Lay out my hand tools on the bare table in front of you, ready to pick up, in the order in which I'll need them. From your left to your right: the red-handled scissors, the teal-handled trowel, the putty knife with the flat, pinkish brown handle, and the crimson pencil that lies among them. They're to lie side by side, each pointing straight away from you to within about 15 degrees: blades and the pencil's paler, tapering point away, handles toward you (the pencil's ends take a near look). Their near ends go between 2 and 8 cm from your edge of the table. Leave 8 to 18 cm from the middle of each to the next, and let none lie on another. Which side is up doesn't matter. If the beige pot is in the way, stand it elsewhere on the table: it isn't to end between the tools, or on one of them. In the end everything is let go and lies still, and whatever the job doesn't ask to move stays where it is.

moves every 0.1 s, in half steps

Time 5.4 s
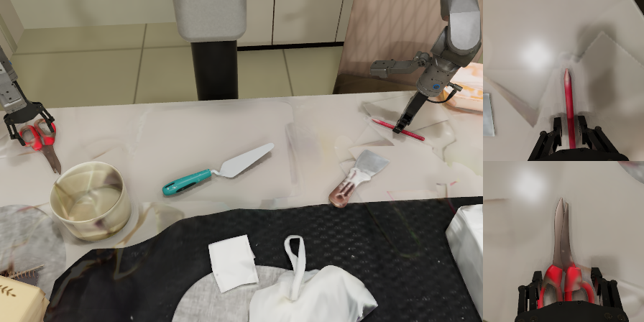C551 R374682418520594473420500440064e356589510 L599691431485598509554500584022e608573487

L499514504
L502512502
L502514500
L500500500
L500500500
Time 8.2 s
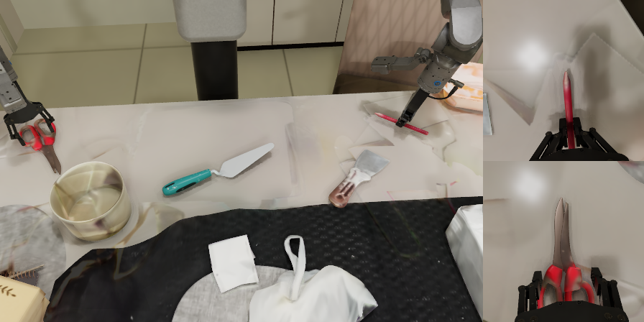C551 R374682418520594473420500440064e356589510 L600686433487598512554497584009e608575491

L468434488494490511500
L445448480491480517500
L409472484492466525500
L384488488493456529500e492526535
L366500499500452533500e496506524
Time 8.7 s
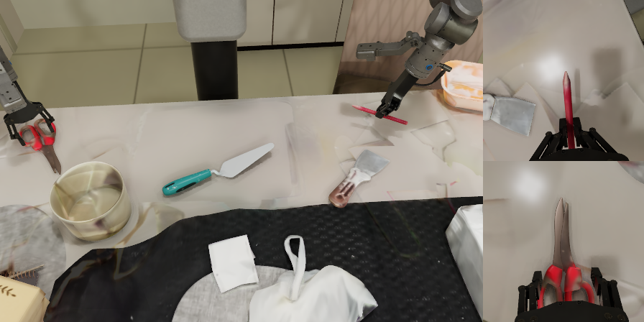C551 R374682418520594473420500440064e356589510 L580677430466594500528509596009e606592507

L364500503507452532500
L359502504511452530500
L357502504513454529500
L360500502514456525500e505494483
L360500502516456523500e504502474
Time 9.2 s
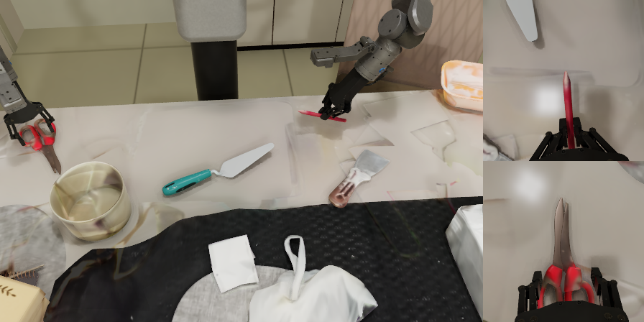C551 R374682418520594473420500440064e356589510 L544677429446583489480500598009e605596508

L363502507521460518500
L357498504522460516500
L350492496522460516500
L346488496522458516500
L346488496522458512500
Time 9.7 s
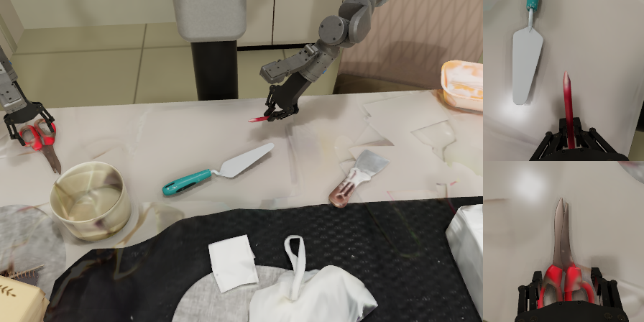C551 R374682418520594473420500440064e356589510 L511679429444581483444478580009e594620504

L346488498525460510500
L344488497523460508500
L348500496529452495500e387588412
L320506507538444490500e332606404
L294506515545436485500e295606383
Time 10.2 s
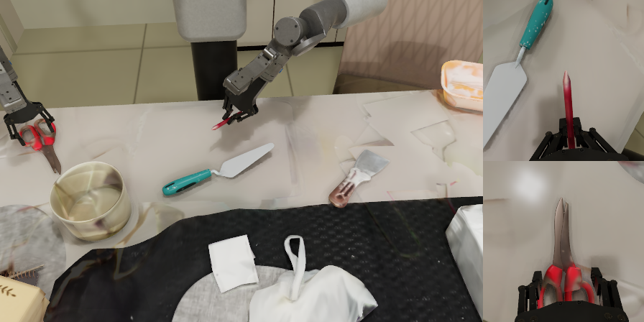C551 R374682418520594473420500440064e356589510 L487677424443578475426465558009e577637492

L268506525553430477500e338534253
L252506540560426470500e338446147
L276522561565430454500e321360104
L327548574564434436500e288312141
L402580562549446427500e307328233
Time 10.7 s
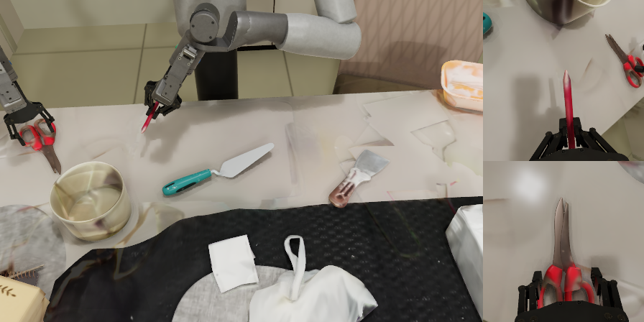C551 R374682418520594473420500440064e356589510 L442671425448583480415450514009e554635454

L459594538531456428500e333360327
L499588506509472449500e393416415
L505562485493494483500
L505548495
L501540504
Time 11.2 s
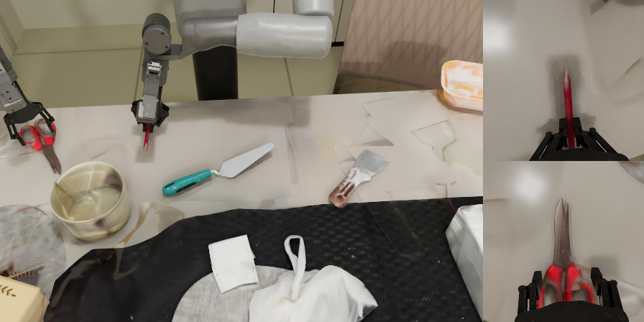C551 R374682418520594473420500440064e356589510 L439688427475595481404474496009e535621436

L500524502
L501512504
L500504502
hold
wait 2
L500500502500500500540
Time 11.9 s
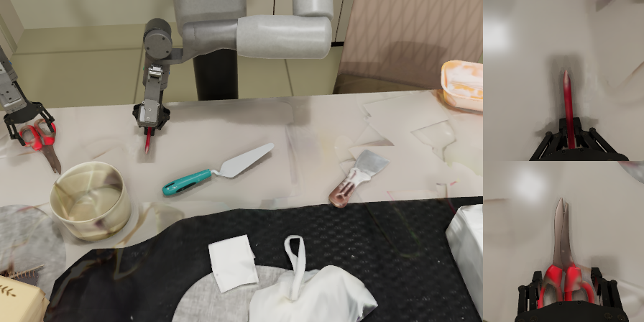C551 R374682418520594473420500440064e356589510 L439690427475595481403474496013e535622437

L500498502500500500540
L500488500500500500532
L504482501500500498513
L505456497
L501430494500502502500
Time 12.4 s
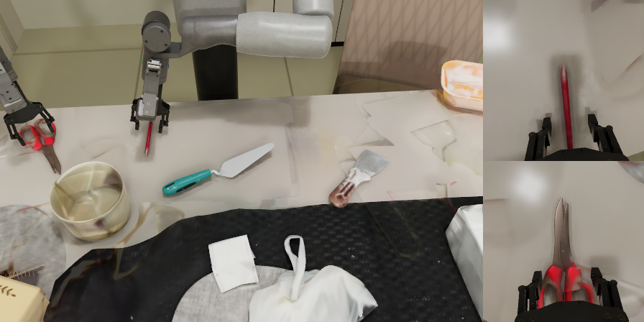C551 R374682418520594473420500440064e356589510 L440684428476595482403475497050e537620436

L514438478494518509500
L529460462490530512500
L559480439482546511500
L571486427476562510500
L590494416474566498500
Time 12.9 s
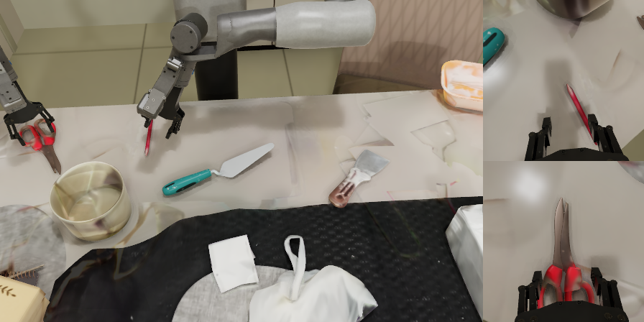C551 R374682418520594473420500440064e356589510 L448677418460590482412467534050e554612433

L590494416473566489500
L588492412477566478500e538440490
L592494412481566466500e509438481
L577490420488560463500
L571490429495554461500
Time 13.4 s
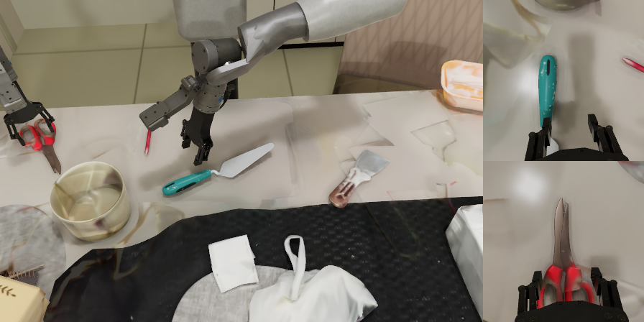C551 R374682418520594473420500440064e356589510 L472676397474596491450494586050e561596429

L541500452499536471500
L522510469499518482500e457438476
L506522489499508492500e466452484
L504522487497502495500
L501516496
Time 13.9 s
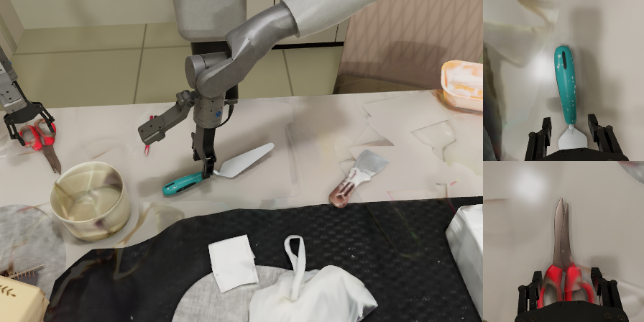C551 R374682418520594473420500440064e356589510 L476680392484598493461500592050e553586425

L496506499
hold
hold
hold
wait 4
L498504502500498500500
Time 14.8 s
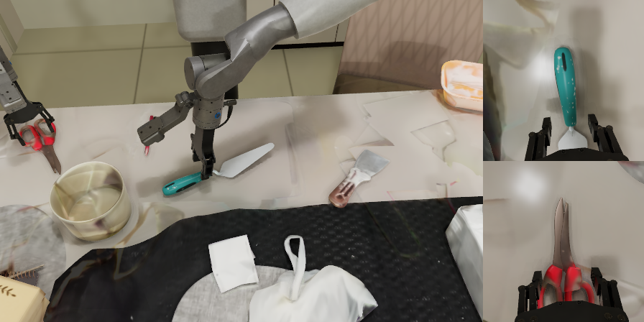C551 R374682418520594473420500440064e356589510 L476681392484598493461500592050e552586425

L496510501500496500500
L493512503500494500500e485486495
L491510503500494500500e483478493
L499508494498496498500
L499510496
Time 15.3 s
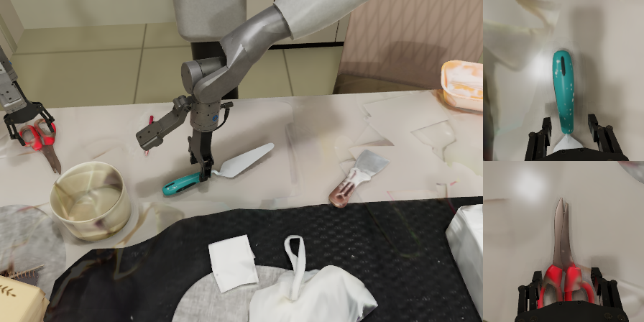C551 R374682418520594473420500440064e356589510 L474684392484599493457500590050e550585424

L498512498
L498514500e485480495
L498514498e483476495
L503510492
L501512496
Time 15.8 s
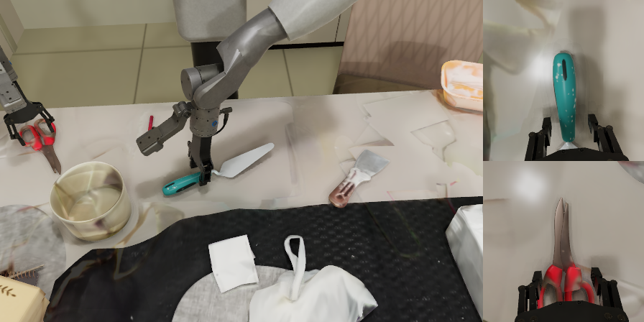C551 R374682418520594473420500440064e356589510 L474687392484599493457500590050e547583423

L498512500
L498514502
L498514500
L498514500e488496498
L498514500e488496498
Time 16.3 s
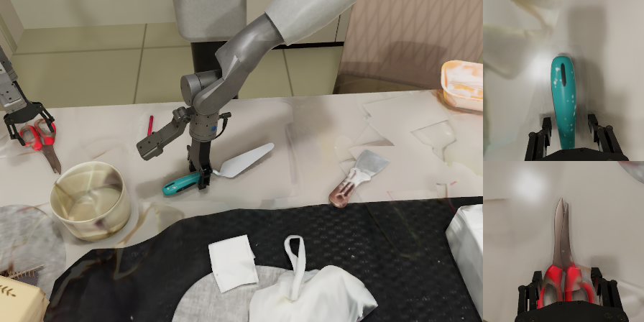C551 R374682418520594473420500440064e356589510 L473690392484598493457499590050e545584423

L501508496
L501502496
hold
hold
hold
L500500500500500500460
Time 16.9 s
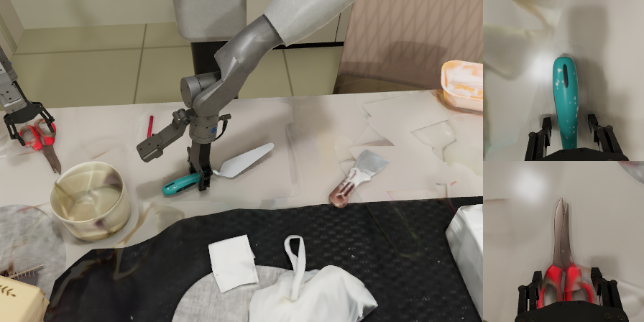C551 R374682418520594473420500440064e356589510 L473691391484599493457500590044e544584423

L500500500500500500460
L500500500500500500462
L500500500500500500478
L500500500500500500478
L500500500500500500478
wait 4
L500492500
L500482500
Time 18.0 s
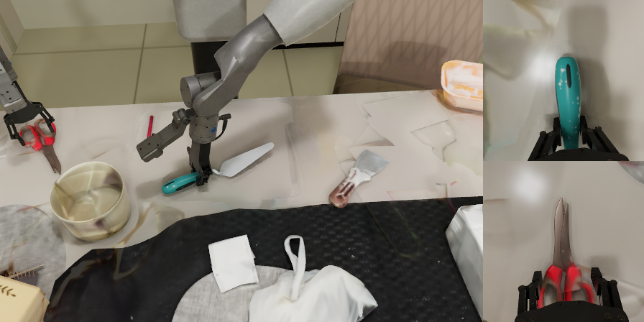C551 R374682418520594473420500440064e356589510 L473691392484599493457499590023e544583423

L500456500
L501436496
L502446502496514499490
L506464511496526497490
L513484531499544494490
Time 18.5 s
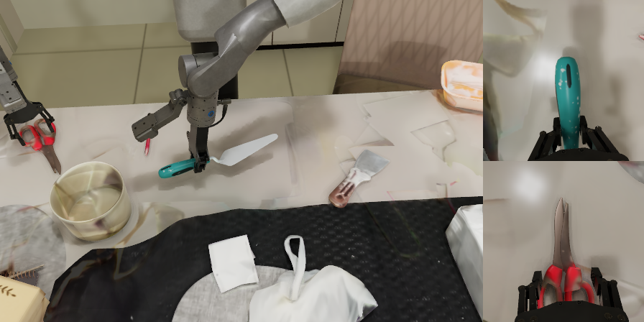C551 R374682418520594473420500440064e356589510 L473681394485599494470501595023e546575423

L520494538499560492490e489448502
L522498546499568492490
L524496547499570492490
L524496547501570492490
L522498546501570494490e505482505
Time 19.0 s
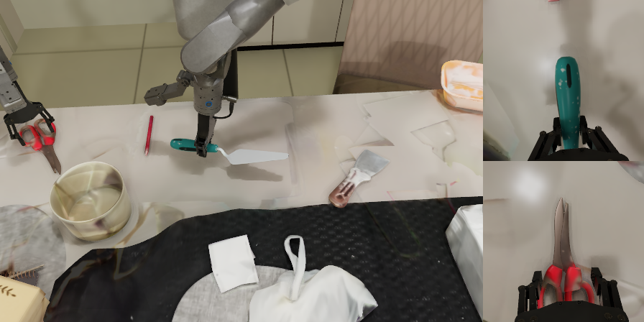C551 R374682418520594473420500440064e356589510 L478680405489599502526501597023e543564424

L522498546501572496490e518494503
L517498552506570499490
L518498550506570499490
L522498546504570501490e520498503
L522498548504570501490e530512501
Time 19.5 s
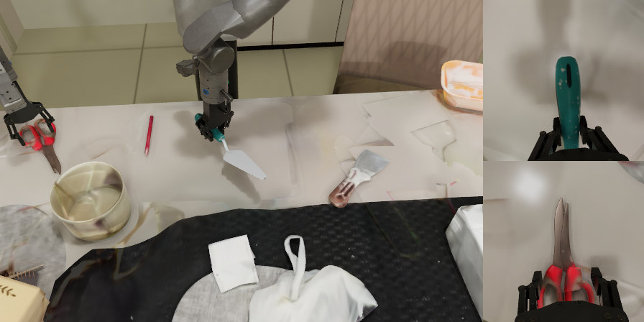C551 R374682418520594473420500440064e356589510 L483680416495599509580498559023e545561425

L515498553508568503490
L512496549509564506490
L518498540507558505490e524512502
L514508525504538503490e525528498
L502520523506522503490
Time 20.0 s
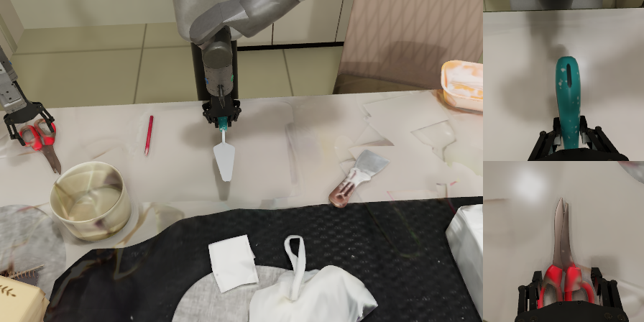C551 R374682418520594473420500440064e356589510 L488681427499599517600499509023e550565425

L498532512504510503490
L499544504
L502540502e511550496
L500532502e514550498
L496518501
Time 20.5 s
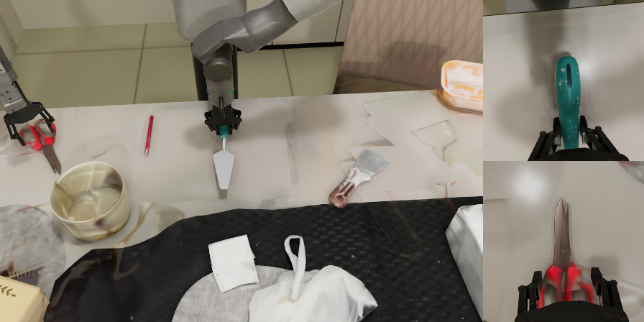C551 R374682418520594473420500440064e356589510 L488690428500598518600499505023e551574424

L496508499
L498502498
Le508510501
Le508508501
L496498497
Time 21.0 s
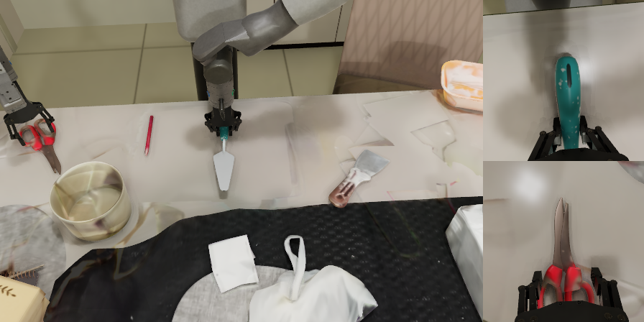C551 R374682418520594473420500440064e356589510 L488691428499598518600500506023e552576424

L496498497
hold
hold
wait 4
L500500500500500500533
L500498500500500500533
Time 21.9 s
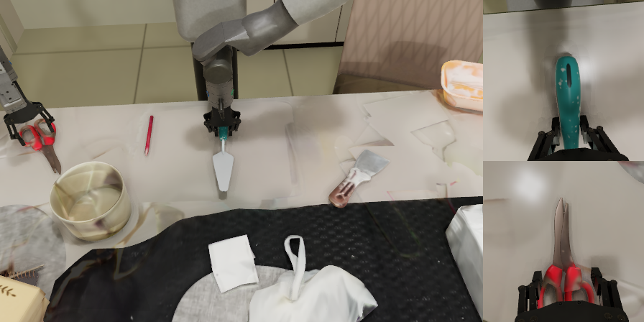C551 R374682418520594473420500440064e356589510 L487691428499598518600500506036e552575424

L502488500500500500528
L502478500500500500509
L502456498
L502438498498498500500e525472508
L518452489496484497500e538480513
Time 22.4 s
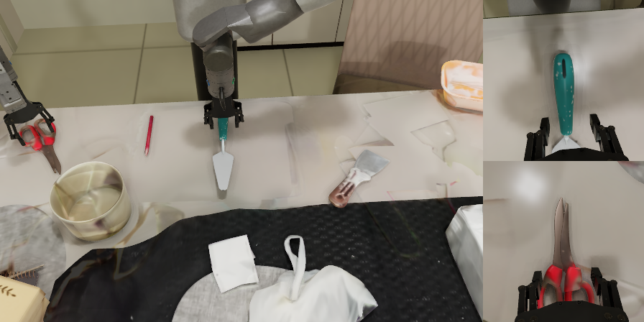C551 R374682418520594473420500440064e356589510 L489682427499599517600499509054e556571426

L532474481496468497500
L558490469495448495500
L576494462493436495500
L588498458493428495500
L588500458493426495500
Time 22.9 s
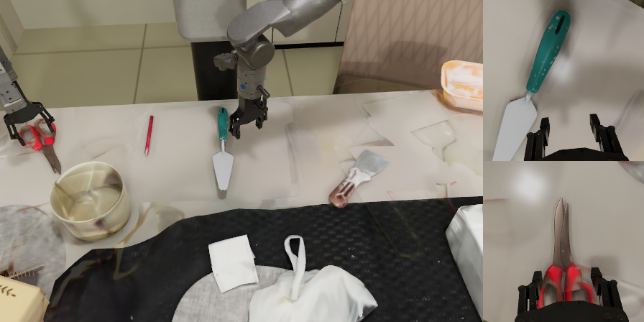C551 R374682418520594473420500440064e356589510 L505679418496599510581497559054e572570433

L589500456494426497500
L587500456494426499500
L589500455494424499500e570528555
L587500456496424501500e565534556
L584500458497424504500
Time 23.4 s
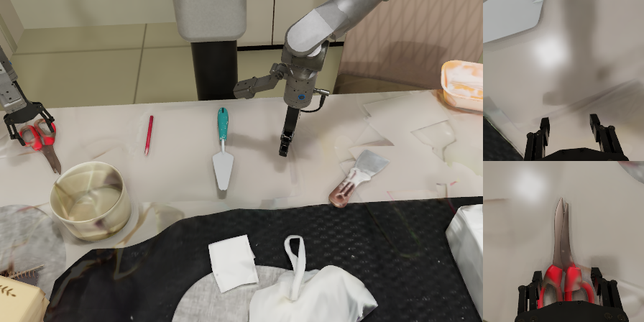C551 R374682418520594473420500440064e356589510 L525679408494600502532500595054e588574444

L585500456495424503500
L587500454495424505500
L587500454497426508500
R502504502504500503500 L589500453497426508500
R502508502507498505500 L589502453499424508500
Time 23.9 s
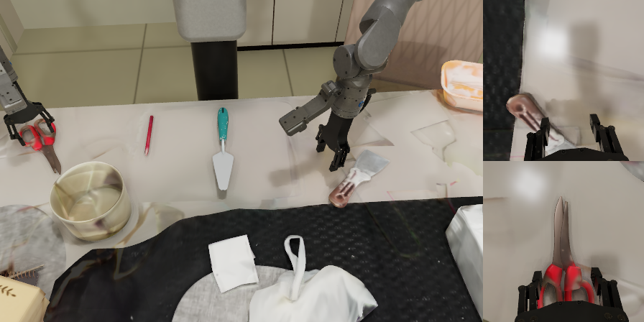C551 R373683418519595474420500440064e355589509 L549679395490599492458502591054e598580457

R506510503509496508500 L578502459499432508500
R504510503511496508500 L569500463499442508500e513530529
R504506503506496503500 L543510477499464506500
L523520486499480504500
L505526495500492502500
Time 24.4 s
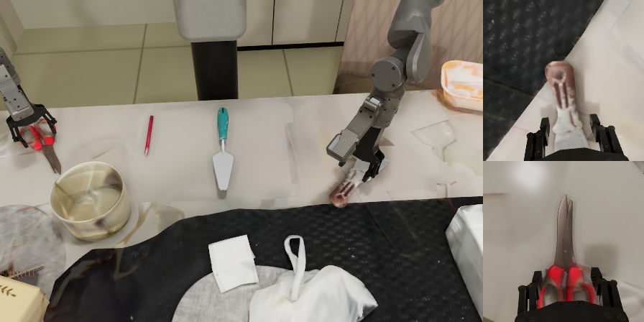C551 R374684418516596479422500438064e354587504 L561680388488599488428500570054e600586462

L497526493
L492518499
L494506499
L496500497
L496500497
L496500497
L496500497
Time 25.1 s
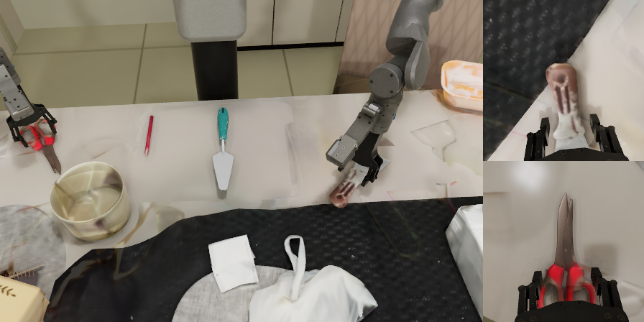C551 R374684418516597479422500438064e354587504 L561684388488599487428500569054e600588461

hold
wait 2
R502506498
R503512496
R503512494
R503512494
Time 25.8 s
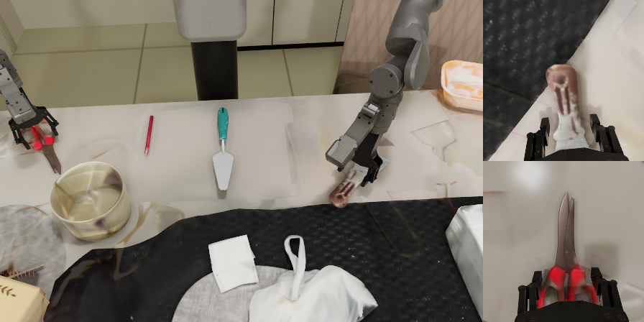C551 R374687418516597480421500438064e354587503 L561684388488598487428500569054e599588461

R503512494
R503510494
R501510494
R501512494
R503512494
